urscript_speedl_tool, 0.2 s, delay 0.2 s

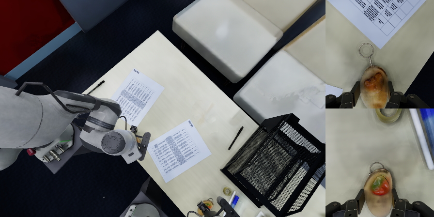R 205 839 -333, 0 100 0, 64 0 -76, 49. L -155 839 -8, 0 100 0, -28 0 -96, 51. Camera 852, 0 98 19, 100 0 0

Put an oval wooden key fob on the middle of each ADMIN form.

speedl(in_tool([0.043, -0.012, -0.039, 0.01, 0.00, 0.00]), a=5) # right
rq_move(230) # right
speedl(in_tool([-0.001, 0.001, -0.046, 0.00, 0.00, 0.00]), a=5) # left
rq_move(224) # left
